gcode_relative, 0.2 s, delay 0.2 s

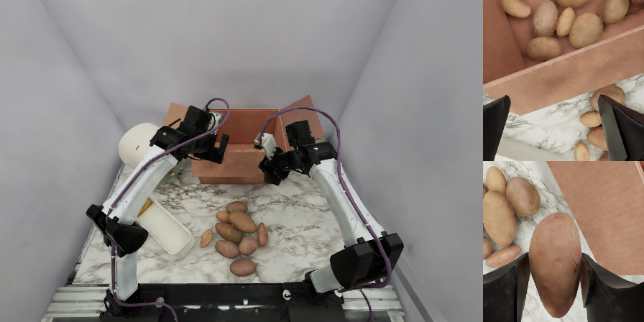R 346 -176 260, 39 57 -72, 86 -51 6, 49. L 431 35 285, 65 -25 -72, -39 -92 -3, 92. Camera -59 -59 851, 62 -3 -78, -5 -100 0

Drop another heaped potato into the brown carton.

T1 G91 G1 X7.3 Y-0.8 Z6.7 A0.7 B-0.2 C-1.5 S5.8
T2 G91 G1 X-21.6 Y2.3 Z-17.5 A1.7 B4.1 C-2.1 S91.7
